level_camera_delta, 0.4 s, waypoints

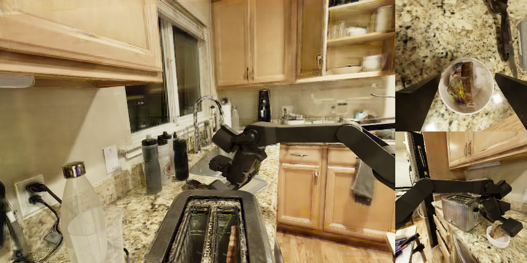R 70 318 574, -31 88 37, 67 -8 74, 85. Camera 413, -1 18 98, 100 7 0

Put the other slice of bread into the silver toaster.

R503518502499498502452
